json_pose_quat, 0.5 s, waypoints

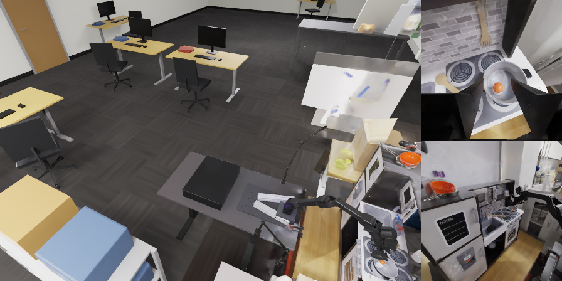R 588 -174 122, 67 -18 -72, -29 -96 -4, 50. Camera -56 -1198 1508, -35 69 -64, 89 46 0
{"arm": {"position": [0.588, -0.174, 0.122], "rotation": [0.038, 0.916, -0.144, 0.374], "gripper": 0.050}}

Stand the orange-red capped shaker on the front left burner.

{"arm": {"position": [0.585, -0.173, 0.113], "rotation": [0.041, 0.907, -0.214, 0.359], "gripper": 0.049}}
